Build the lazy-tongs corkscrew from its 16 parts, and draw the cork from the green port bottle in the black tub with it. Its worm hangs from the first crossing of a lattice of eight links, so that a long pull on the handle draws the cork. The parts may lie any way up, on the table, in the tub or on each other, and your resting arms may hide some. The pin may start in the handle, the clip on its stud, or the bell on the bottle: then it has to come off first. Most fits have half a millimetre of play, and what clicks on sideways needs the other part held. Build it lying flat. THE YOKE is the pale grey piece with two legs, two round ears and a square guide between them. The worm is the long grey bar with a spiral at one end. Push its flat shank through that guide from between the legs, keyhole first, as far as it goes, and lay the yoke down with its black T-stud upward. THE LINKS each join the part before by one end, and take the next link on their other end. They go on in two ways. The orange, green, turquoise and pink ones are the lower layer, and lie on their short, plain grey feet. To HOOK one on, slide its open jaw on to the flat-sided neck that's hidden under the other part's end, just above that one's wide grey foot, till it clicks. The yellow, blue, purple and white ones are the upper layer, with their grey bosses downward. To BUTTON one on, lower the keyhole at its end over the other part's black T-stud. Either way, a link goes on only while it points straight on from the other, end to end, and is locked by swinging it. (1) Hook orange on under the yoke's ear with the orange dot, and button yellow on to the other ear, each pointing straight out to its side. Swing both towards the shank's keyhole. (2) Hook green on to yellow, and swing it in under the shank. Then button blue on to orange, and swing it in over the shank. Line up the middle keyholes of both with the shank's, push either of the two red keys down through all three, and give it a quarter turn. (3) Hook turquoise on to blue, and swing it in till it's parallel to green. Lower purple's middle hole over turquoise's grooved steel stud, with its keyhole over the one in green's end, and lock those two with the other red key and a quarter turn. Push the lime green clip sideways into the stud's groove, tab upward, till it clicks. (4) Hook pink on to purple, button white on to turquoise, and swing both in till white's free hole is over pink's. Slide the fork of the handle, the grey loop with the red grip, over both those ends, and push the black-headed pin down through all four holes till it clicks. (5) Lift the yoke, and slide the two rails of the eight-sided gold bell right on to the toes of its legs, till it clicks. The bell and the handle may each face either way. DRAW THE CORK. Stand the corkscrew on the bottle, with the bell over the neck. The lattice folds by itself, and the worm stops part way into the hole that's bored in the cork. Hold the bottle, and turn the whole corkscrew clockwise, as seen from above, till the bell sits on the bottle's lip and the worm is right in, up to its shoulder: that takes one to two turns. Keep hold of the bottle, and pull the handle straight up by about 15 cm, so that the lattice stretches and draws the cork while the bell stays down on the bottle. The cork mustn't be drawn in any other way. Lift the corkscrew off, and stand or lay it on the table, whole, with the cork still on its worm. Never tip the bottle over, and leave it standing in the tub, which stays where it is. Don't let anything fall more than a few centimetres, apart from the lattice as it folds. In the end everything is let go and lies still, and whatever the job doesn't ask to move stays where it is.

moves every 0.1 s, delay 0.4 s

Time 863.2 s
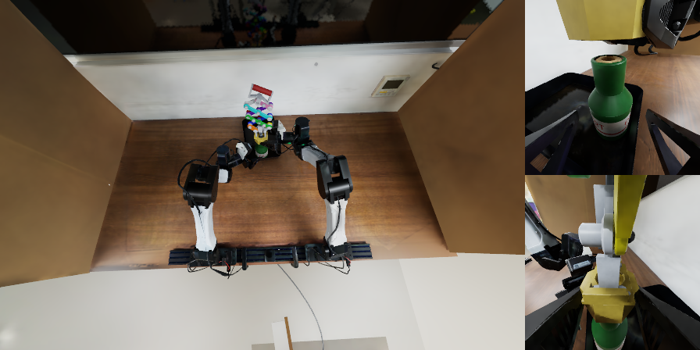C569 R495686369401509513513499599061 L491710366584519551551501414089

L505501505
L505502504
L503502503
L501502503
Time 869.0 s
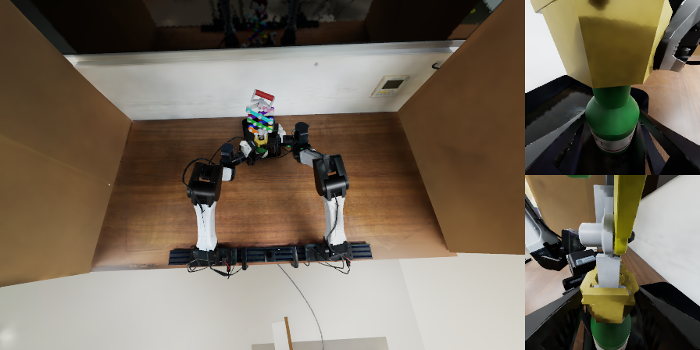C569 R495692369401505512512500599061 L495710369584518551552501415066

R501507500
R501507500
R500506500
R500504500
hold
R500495499
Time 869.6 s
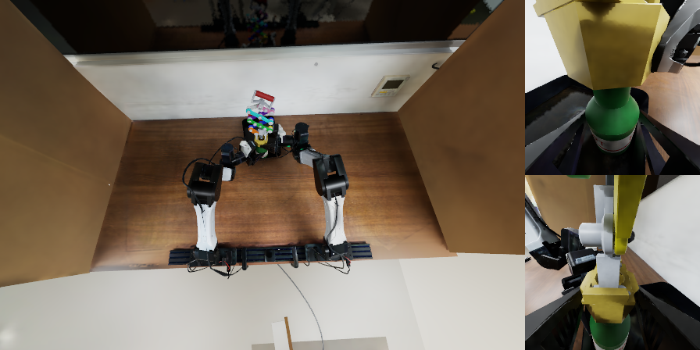C569 R495692369401505513513499599061 L495710369584518551552501415066

R500494499
R500495499
R500495499
R500495500
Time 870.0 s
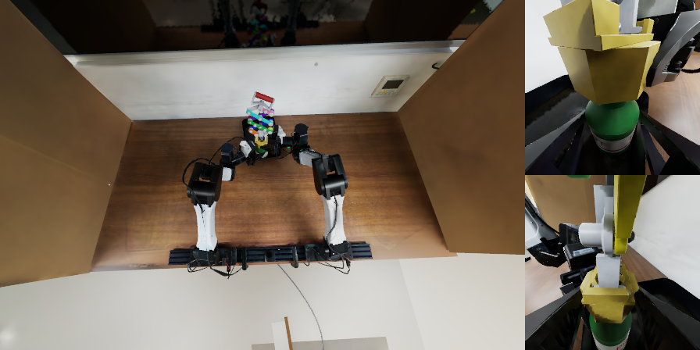C569 R495695369401505513513501599061 L495710369584518551552501415066

R500495499
R500495499
R501497500
R502498501
R503500502
R503501502501501500490
R501501501501506500490
R499502500501511500490
R501505501498516500490
R501502501496519500490
R500495502497520501490
R500492502498520501490
R501492502498520501490
R501492502498521502490
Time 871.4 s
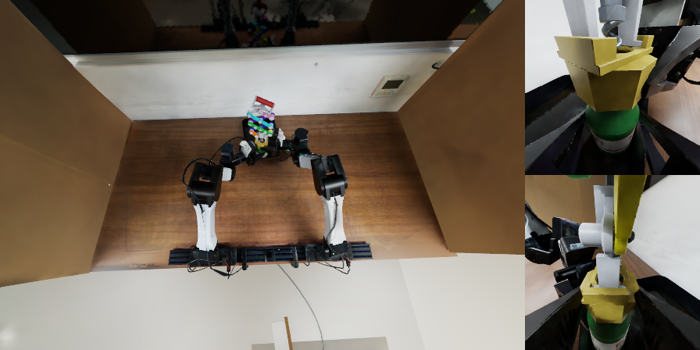C569 R496697369403505522522498598061 L495710369584518551552501415066

R501493502498521502490
R501493502498521502490
R501492502498515501490
R501493502499510501490
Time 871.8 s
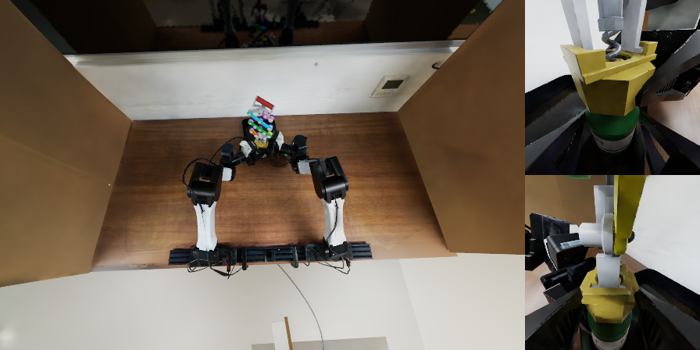C569 R496698369408505540540498592061 L495710369584518551552501414066

R501492501500506501490
R501492500500504501490
R501493500500504501490
R501493500500504501490
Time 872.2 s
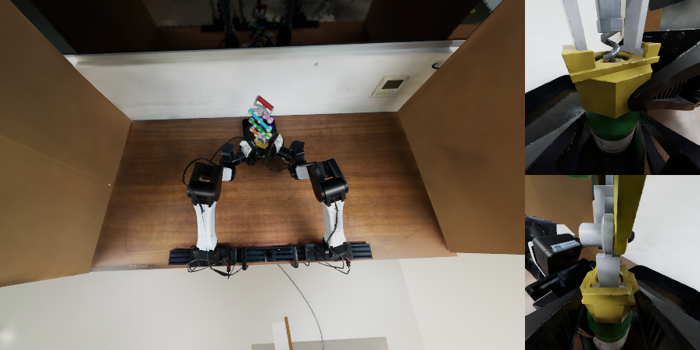C569 R496698370416506554554499584061 L495710369584518551552501414066

R501493500500503501490
R501493500
R501493500
R501496500
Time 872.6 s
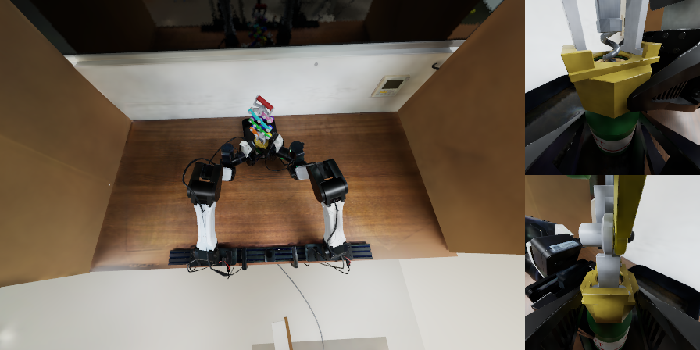C569 R496698370417506555556499583061 L495710369584518551552501414066

R500498500
hold
hold
hold
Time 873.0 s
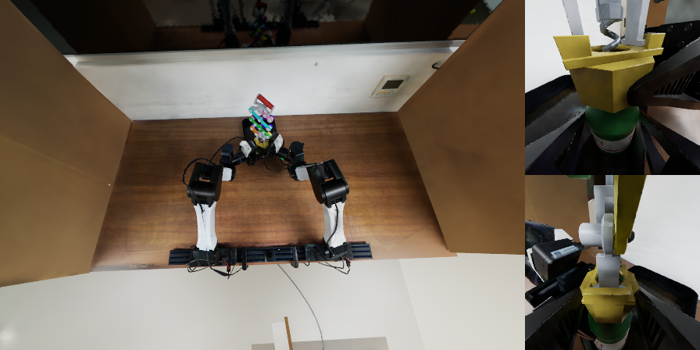C569 R496696370418506557557500582061 L495710369584518551552501414066

R500501500500500500520
R500501500500500500520
R511500494499500500534
R523508489497501499517
R533512481495500499508
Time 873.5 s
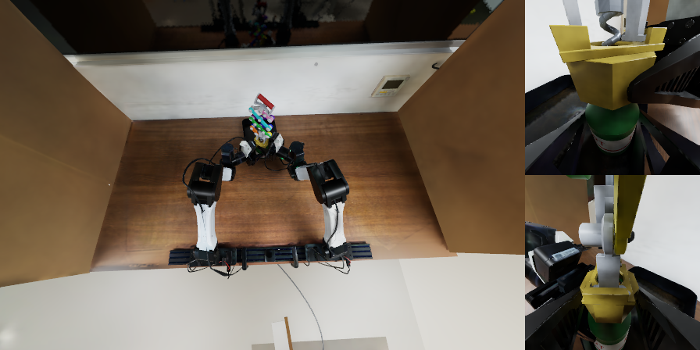C569 R496696370418505557557499582062 L495710369584518551552501414066

R539512478494500499500
R535511479495499499500
R526494480495498499500
R519480481495497499500
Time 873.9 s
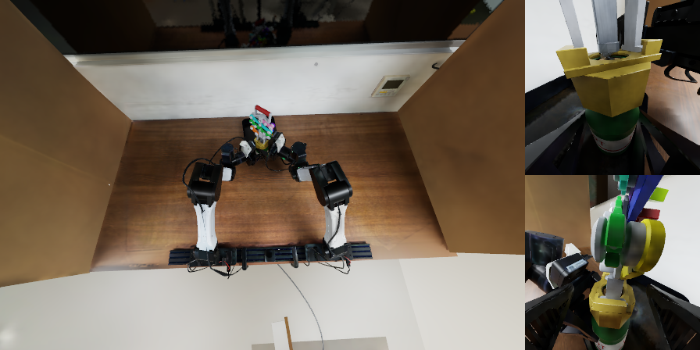C569 R498691367419502558558497581096 L495710369584518551552501414066

R513464485496497500500
R509458489497498500500
R506461492496498500500
R505461496496498500500
